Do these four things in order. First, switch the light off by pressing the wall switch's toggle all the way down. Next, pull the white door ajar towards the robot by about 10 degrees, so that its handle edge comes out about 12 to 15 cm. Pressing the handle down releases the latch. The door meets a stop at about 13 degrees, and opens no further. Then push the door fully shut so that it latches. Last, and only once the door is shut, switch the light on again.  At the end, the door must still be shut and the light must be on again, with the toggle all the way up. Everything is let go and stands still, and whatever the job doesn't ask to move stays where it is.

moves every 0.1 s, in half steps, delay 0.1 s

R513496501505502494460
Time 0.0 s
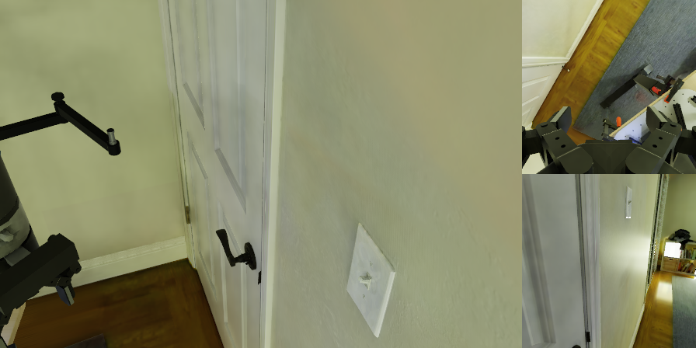C540 R432645349503600499441501420085

R526494501510504488460
R564486503522510471460
R590480504533514459468
R622472503546520444483
R635468503551522438494
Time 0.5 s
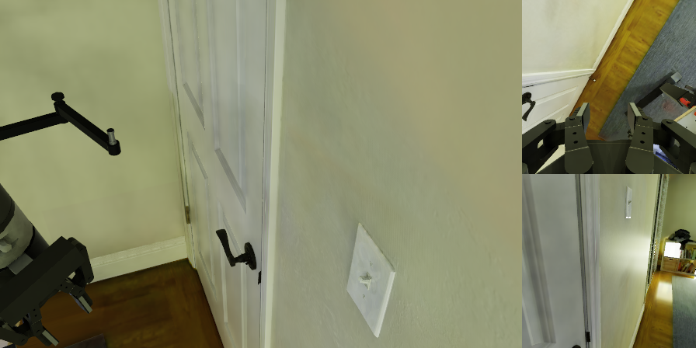C540 R445641350523596513438525426041

R645466504553522432500
R645466504552522434500
R631472502550520440500
R621474501547520446500
R602480501541516453500
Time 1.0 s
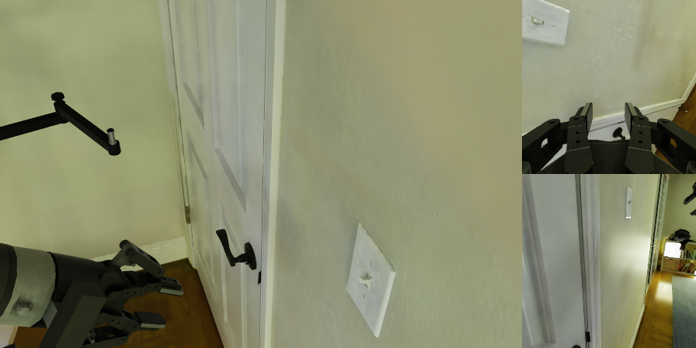C540 R476633350570561538456578456038

R592482500537516458500
R581484501533514465500
R578484502533512465500
R580484503531512464500
R582482503533512462500
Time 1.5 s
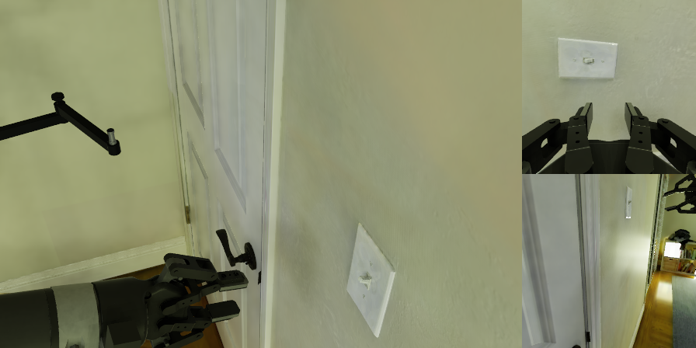C540 R497627350589523540482597484038

R567486502526510470500
R548490502521508479500
R523498501509504489500
R510502501
hold
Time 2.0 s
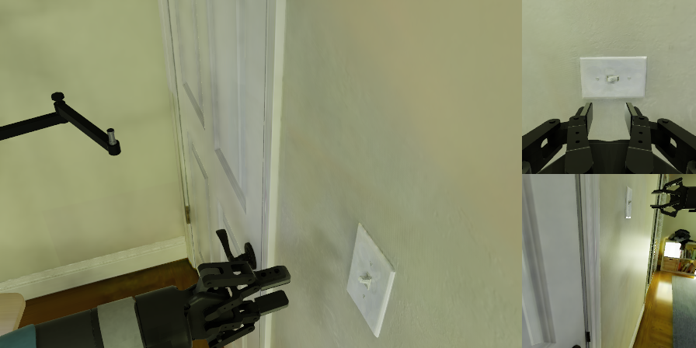C540 R509624350593499536501600500038

hold
hold
R510504501
R521504500
R550506501
R571508501
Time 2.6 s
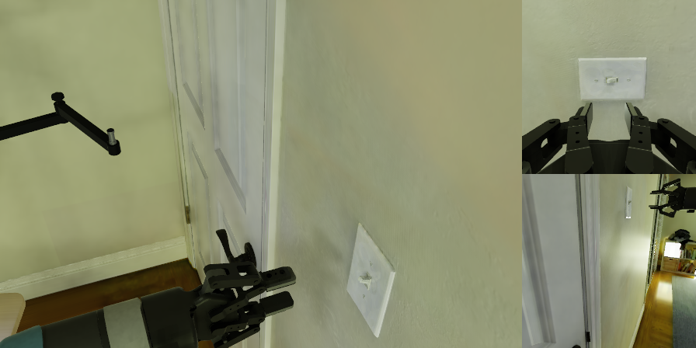C540 R511624350593500536501600500038

R583510505
R580510506
R566506512
R558504516
R538502517
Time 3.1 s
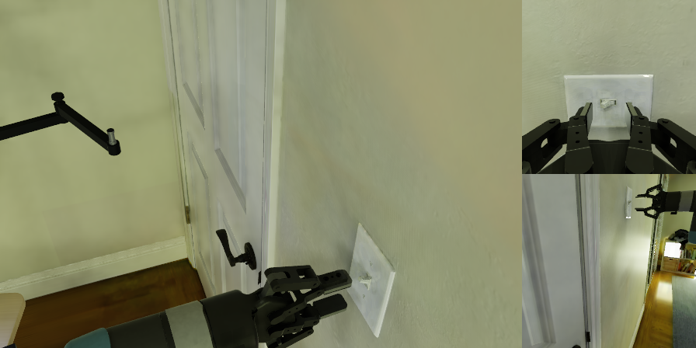C540 R528626351593500536500600500038

R528502511
R510510506
R505516504
R499522502
R497522500
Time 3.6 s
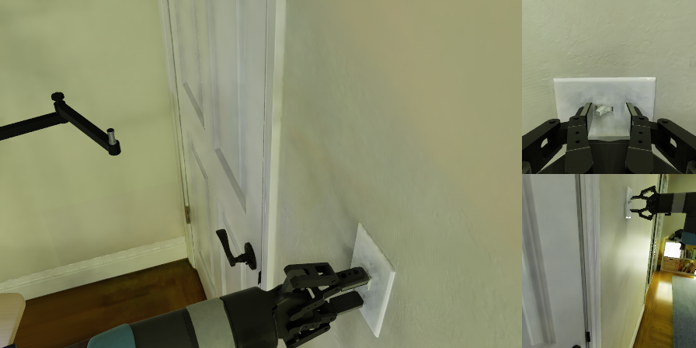C540 R532627353593499536501600500038

R494520500
R494518500
R496512499
R498508499
R500504497
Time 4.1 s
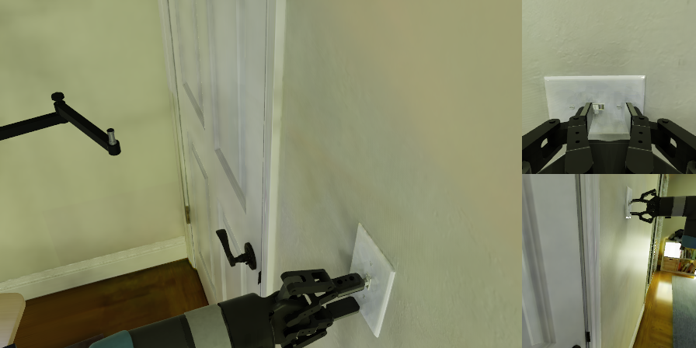C540 R531630353593499536501600500038

hold
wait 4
R488500495
R474500491
R443500480
R420498473
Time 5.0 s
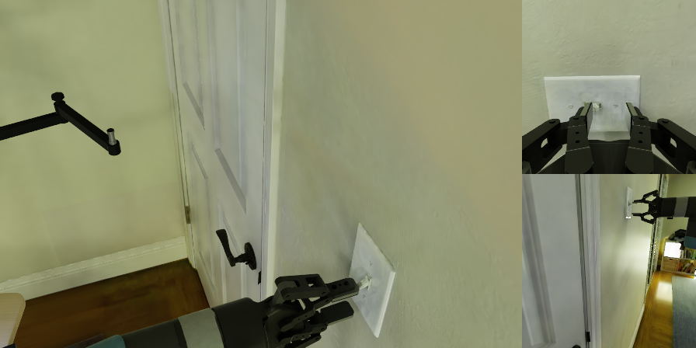C540 R527631351593500536500600500038

R405506481
R409512495
R418536530500502500500
R426550555500504500500
R438572589498506499500
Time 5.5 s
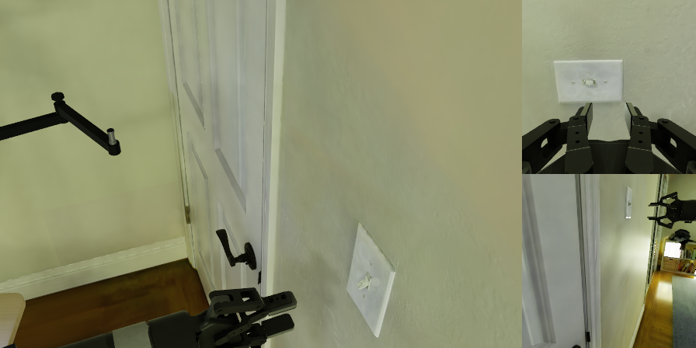C540 R508638353594501535499600501038

R445580606
R452590617498504499500
R450590616500504500500
R450590616500506500500
R450590616
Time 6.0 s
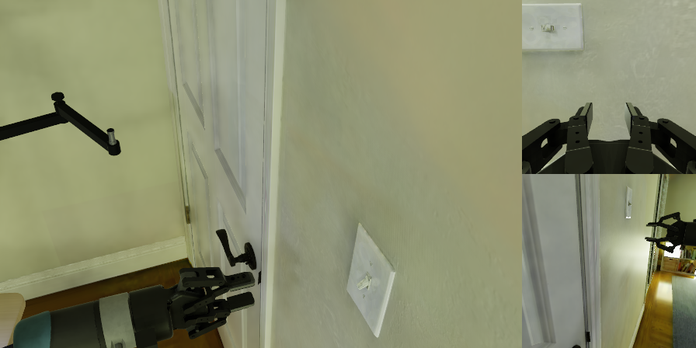C540 R497656375595500532500600500038

R449592617500504500500
R450592616500504500500
R449592617500506500500
R450590616
R449590617501504498500
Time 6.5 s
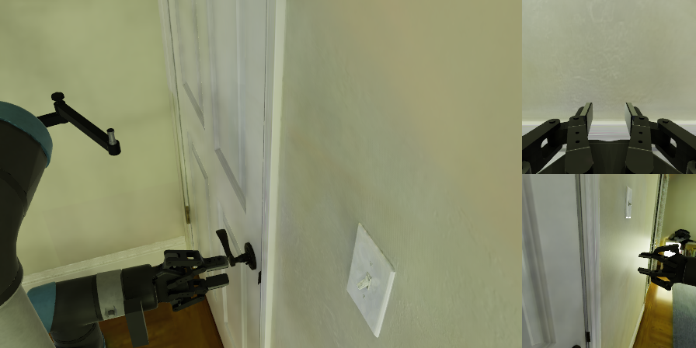C540 R486677400596500528500600500038

R450590616501504498500
R452590617501506498500
R450590616
R450590616500504500500
R449590617500504500500
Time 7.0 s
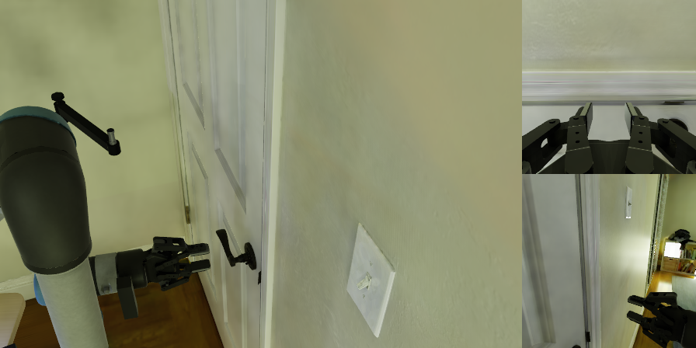C540 R475698426597500524500600500038

R449592617500506500500
R450590616
R450592616500504500500
R449592617500504500500
R454582605501506498500
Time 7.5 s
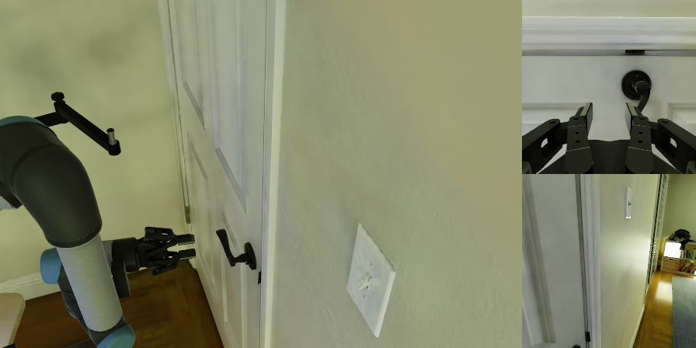C540 R464719452598500520500600500038

R458572594
R471550564
R479534545
R490514521
R495504512
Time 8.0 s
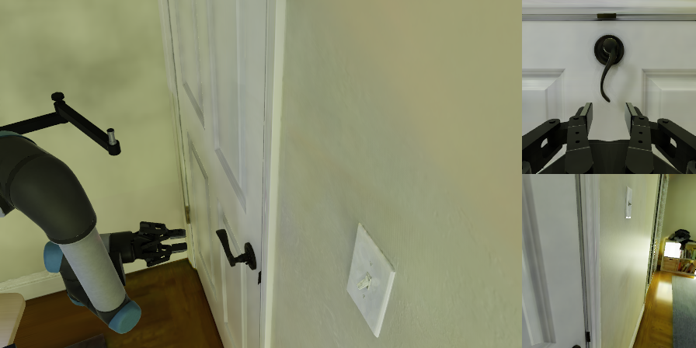C540 R457732468598500518500600500038

hold
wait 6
R513496501500502500500
R527494499
R561488497
R586480495
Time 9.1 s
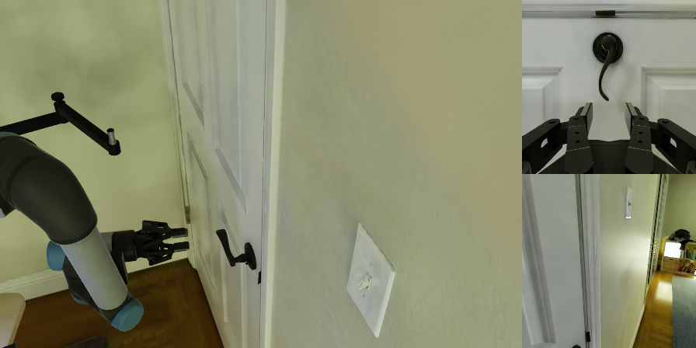C540 R459732468598500518500600500038

R595480497
R582482500
R570490505
R564494505
R544504507484502494500
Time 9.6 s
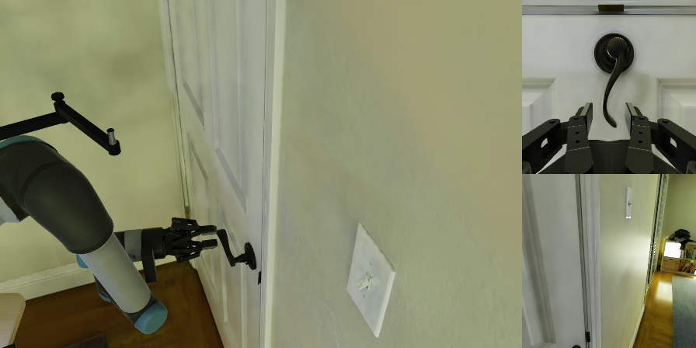C540 R477729469598500518500600500038

R524516503469502489500
R507532498450502481483
R504540495443500477483
R505544491437500475483
R505544488437500478500
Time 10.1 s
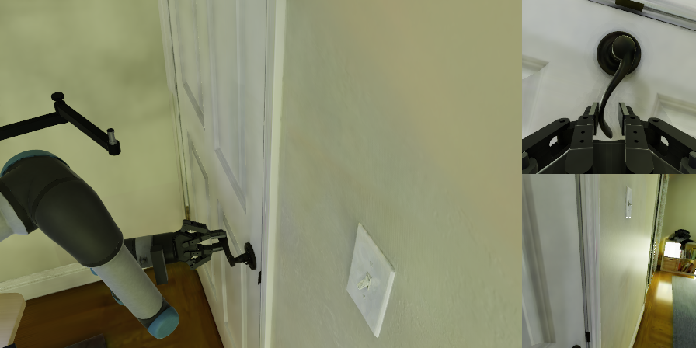C540 R481734470598493518512595470022

R507542482442502479500
R507540480443502480500
R509530481456502483500
R506522484469500489500
R498512487487500497500
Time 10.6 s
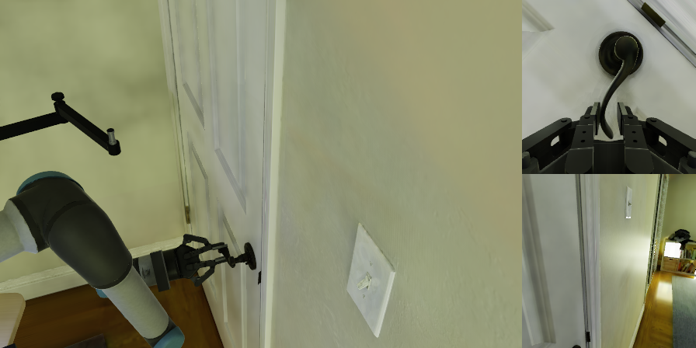C540 R482741467596486523526570433021

R491510486
R472506484500502500479
R458502482500502500479
R435502478500502500479
R423502476500502500491
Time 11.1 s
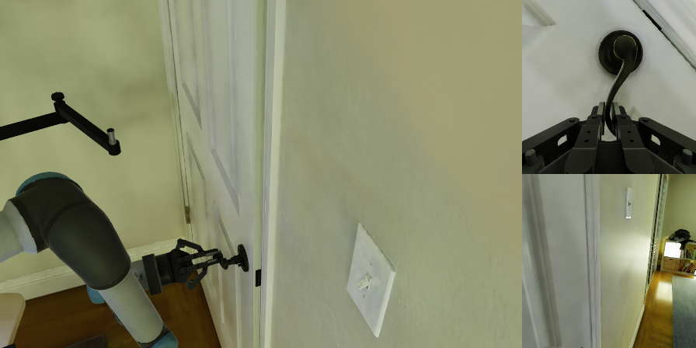C540 R476742465596486523526568432009

R413502475500502500491
R413502475500500500491
R425502480
R438502483
R459500489
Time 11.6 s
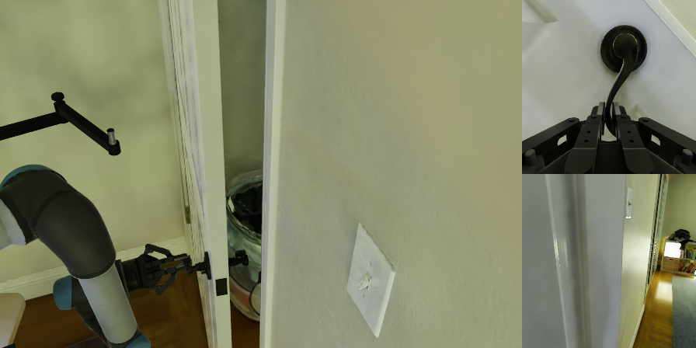C540 R458742461596485523527568432009

R474500491
R490500494
R497502495
R500502494
R501502496
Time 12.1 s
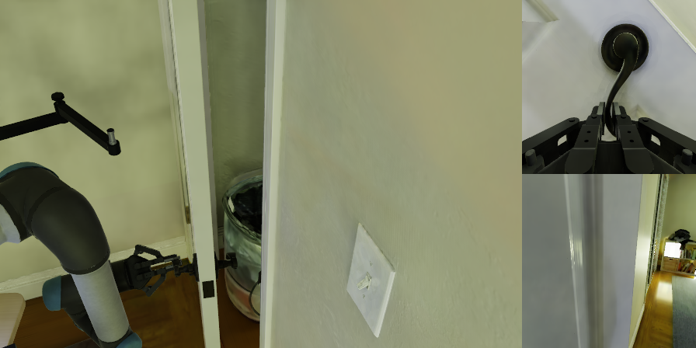C540 R453742460596485523527568432009

R500502494
R502502494
R502502494
R502502494
R501502496
R501502496
R502502494
R502502494
R502502494
R510502495
R517502496
R537502500
R553502503
R577502509
R589502511
R590502512
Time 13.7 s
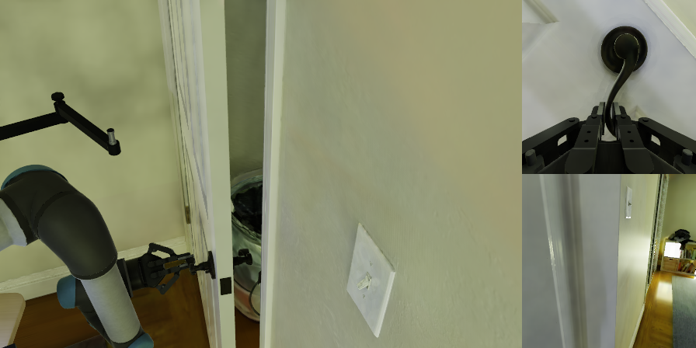C540 R463742462596485523527568432009

R582504513
R563504510499502502514
R550504506500502500512
R534502503500502500513
R530502502500500500505
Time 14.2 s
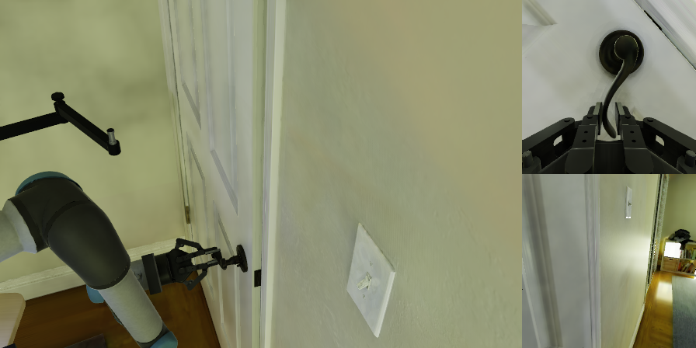C540 R479742466596485523527568432022

R526504501
R526506501
R517500502509502505500
R509496502518502507500
R503488503529502512500
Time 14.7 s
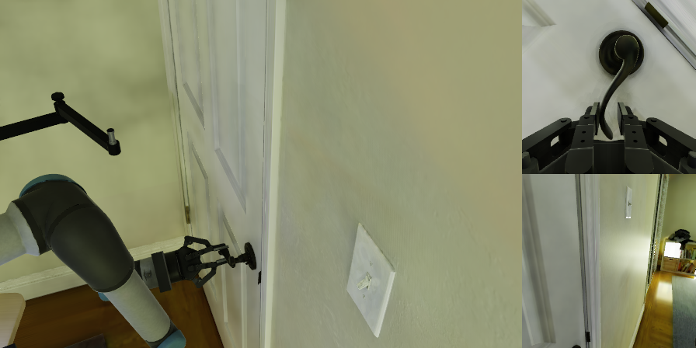C540 R483742467597487522525572435021

R502482507534502513500
R502476507537500516500
R502476507536500513500
R500472506541500514500
R500468506547502517500
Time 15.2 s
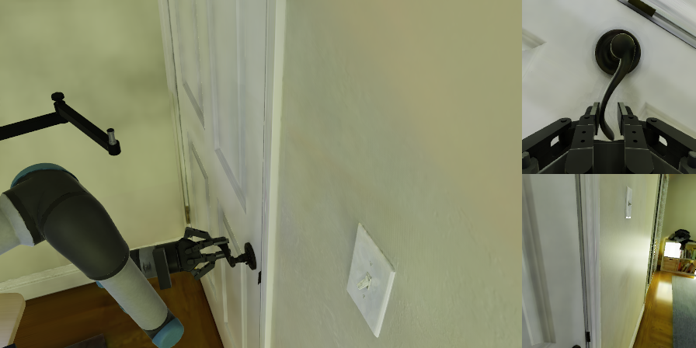C540 R482738469598491520518587455021

R500462503551502520500
R502460501554500520500
R500464500545500518500
R501468498538500514500
R501478498525500508500
